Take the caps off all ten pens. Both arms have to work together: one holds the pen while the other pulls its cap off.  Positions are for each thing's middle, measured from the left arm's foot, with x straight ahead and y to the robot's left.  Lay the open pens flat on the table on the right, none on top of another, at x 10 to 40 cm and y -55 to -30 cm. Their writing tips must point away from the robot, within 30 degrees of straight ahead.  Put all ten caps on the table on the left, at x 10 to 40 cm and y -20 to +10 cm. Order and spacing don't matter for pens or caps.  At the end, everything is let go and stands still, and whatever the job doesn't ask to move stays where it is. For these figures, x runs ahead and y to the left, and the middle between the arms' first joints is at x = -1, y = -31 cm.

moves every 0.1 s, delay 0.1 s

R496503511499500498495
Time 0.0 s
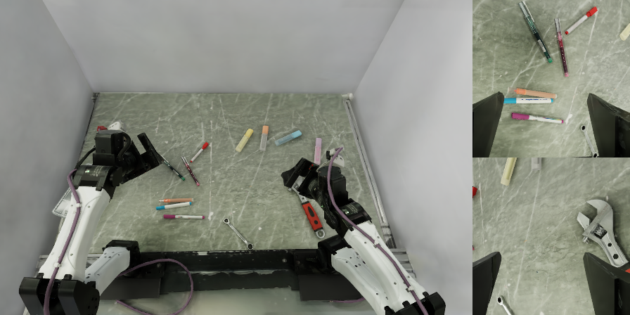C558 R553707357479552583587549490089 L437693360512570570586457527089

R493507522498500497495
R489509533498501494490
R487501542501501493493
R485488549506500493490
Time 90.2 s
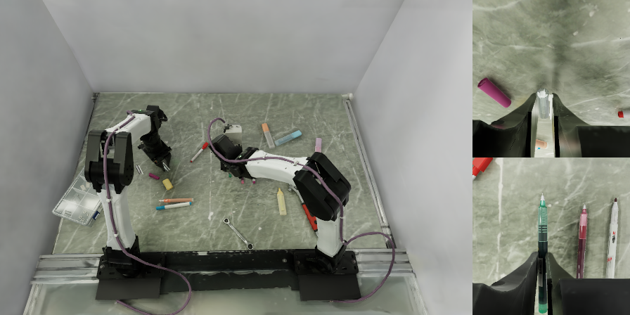C558 R499728383491571570599503510009 L438741383498600501572500569014

R510530500499504496493 L502502501
R510530499499503496493
R510532498499503495493
R511532497499502495493 L499498501
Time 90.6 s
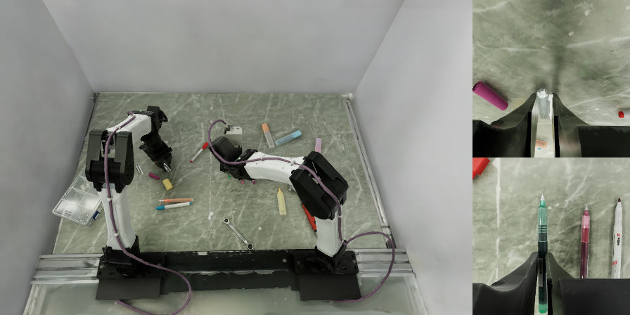C558 R499730384491571570600505508009 L438742383500600501574499568014

R512532498499502495493 L499498501
R512529498499502495493 L499498501
R511526498499502495493 L499498502
R510523497499502495493 L499498501
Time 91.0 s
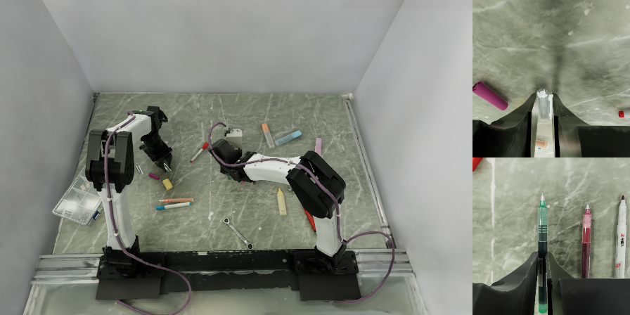C558 R499733384491570570600504508009 L439742383500600501574499568014

R511522497499502495493 L499498501
R512522497498502495493 L499498501
R513522497498502495493 L499498501
R511520496498502495493 L499499501
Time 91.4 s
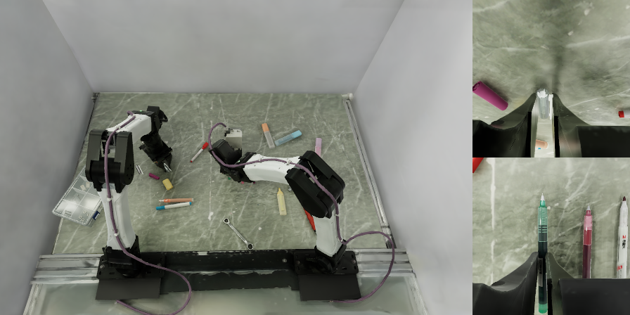C558 R499735384492570571600504507009 L439742383500600501574499568014

R508513497499501496493 L499499501
R503504500 L499499501
R500498501
R499497501
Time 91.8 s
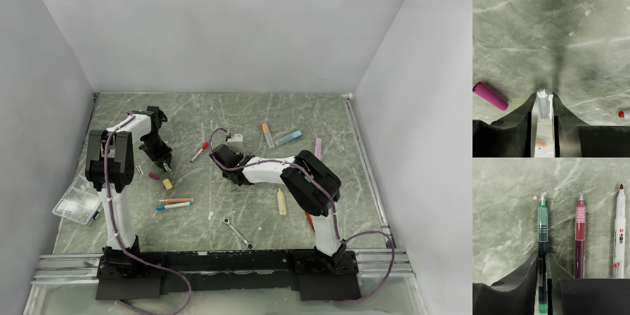C558 R502739383496572569600500506009 L438742383500600501574499568014

R499498500
hold
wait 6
R500498500500500500516 L500499501500500501519
R500498500500500500516 L500498501500500501519
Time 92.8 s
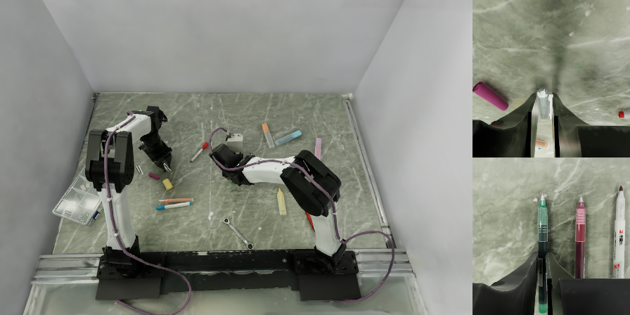C558 R502739383496571570600500506009 L438742383500600501574499568014

R500477500500500500514 L500479500500500501518
R500455499 L500461498
R499439499 L501448497
R495423502 L501440495
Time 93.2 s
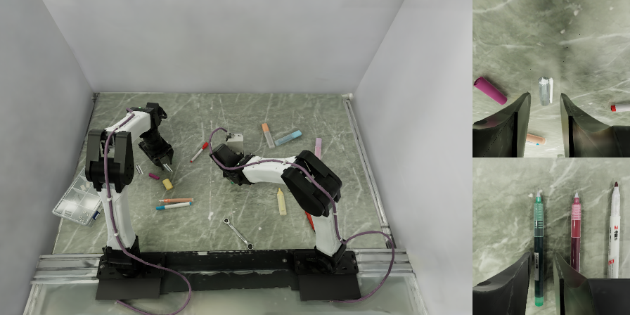C558 R503737382498573568600497506023 L438737385500600502574498568031

R503438504502500503500 L508453497499505500500
R516464501 L516470498499510501500
R527488497498500498500 L523488500499517501500
R531500497497500497500 L528499502499523502500
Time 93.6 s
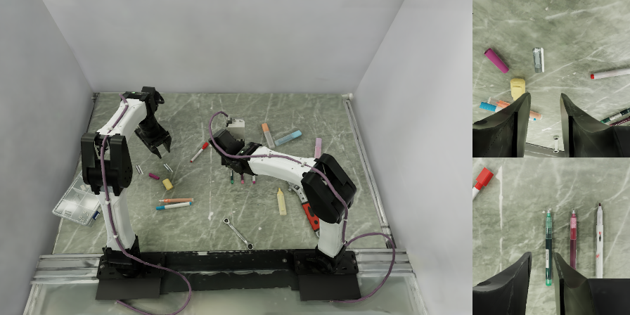C558 R502719384494569572600502505023 L439722388501600507575495566031

R523502496497499497500 L529507506500527502500
R511497497498498499500 L527512509500529502500
R501493498499497501500 L525515510500529503500
R499493497499497502500 L525514512502530503500
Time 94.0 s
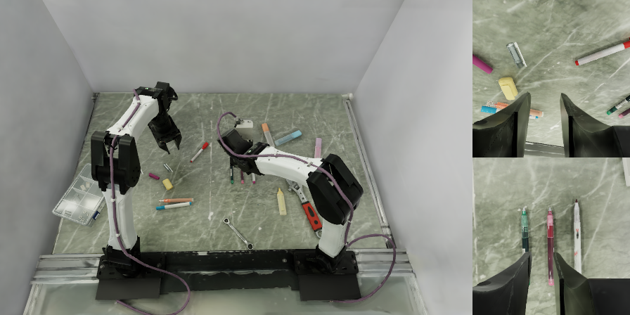C558 R509721384499571570600498503023 L448721392502600510588494547031

R499493497499497502500 L526512513503530502500
R499493497499497502500 L526512513503531502500
R500494498 L527512516504531502500
R501497498 L527513517504531502500
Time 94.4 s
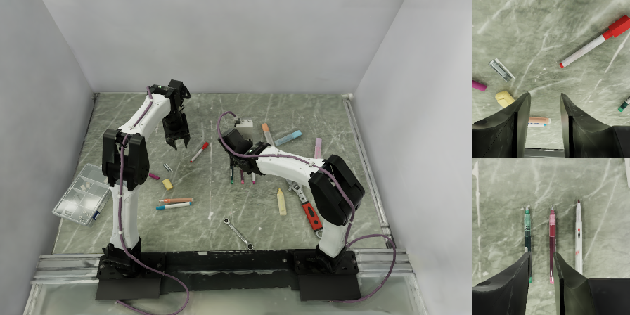C558 R508720384496571570600500505023 L455722396503599513597494522031

R502501499 L528514516504531502500
R502504498 L529513516504531501500
R501504499 L529513516504531501500
R501503499 L530513516504531501500
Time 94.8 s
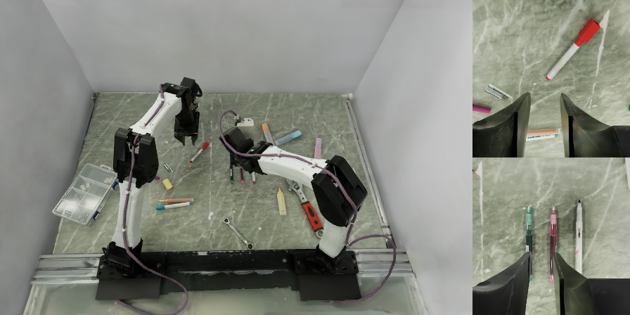C558 R508719383495571570600501506023 L463723401506598517600495495031

L530515515504531501500
L530517513503531501500
L526522509502530501500
L522525506501527500500
